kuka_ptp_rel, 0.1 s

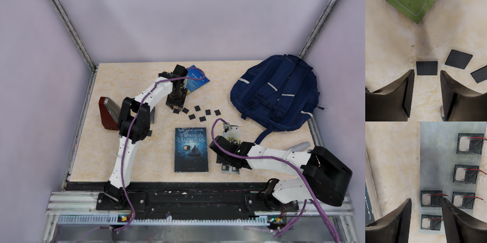R joints 54 76 35 -27 28 54, 187 -134 30, 54 0 -84, -7 -100 -4, 39. L joints -26 137 118 -54 -3 -11, 451 88 28, 26 -7 -96, -26 -97 0, 36. Camera -156 21 970, 49 3 -87, 1 -100 -3

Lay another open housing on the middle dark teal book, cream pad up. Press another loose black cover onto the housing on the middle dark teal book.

R: PTP_REL {A1 0.00, A2 0.97, A3 0.07, A4 -0.10, A5 0.07, A6 0.00}
R: GRIP(39.2)
L: PTP_REL {A1 -0.06, A2 0.60, A3 0.29, A4 -0.26, A5 -0.09, A6 -0.04}
L: GRIP(36.2)
